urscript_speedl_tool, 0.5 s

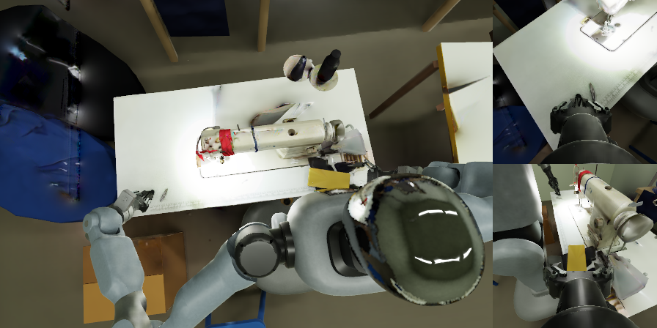R 371 1036 136, -66 75 10, 14 0 99, 94. L -399 1116 87, 14 92 37, 81 11 -58, 21. Camera 1136, -1 98 18, 100 1 0

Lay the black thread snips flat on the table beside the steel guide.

speedl(in_tool([0.000, 0.000, 0.000, 0.00, 0.00, 0.00]), a=5) # right
rq_move(20) # right
speedl(in_tool([-0.007, -0.002, 0.007, -0.01, 0.00, 0.00]), a=5) # left
rq_move(171) # left
